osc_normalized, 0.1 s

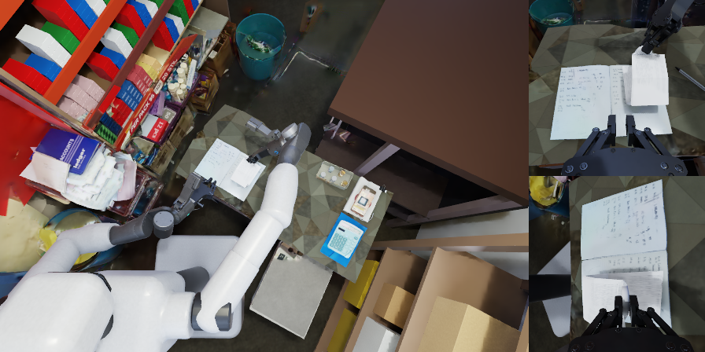R 498 -302 108, -5 63 -77, 75 -49 -45, 8. L 394 -161 158, 67 -48 -56, -58 -81 0, 12. Camera 143 -358 1225, 24 0 -97, -1 -100 0

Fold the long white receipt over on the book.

[-0.042, 0.016, -0.072, -0.004, 0.020, 0.009, 1.00, -0.019, -0.083, -0.041, -0.029, -0.040, 0.000, 0.67]
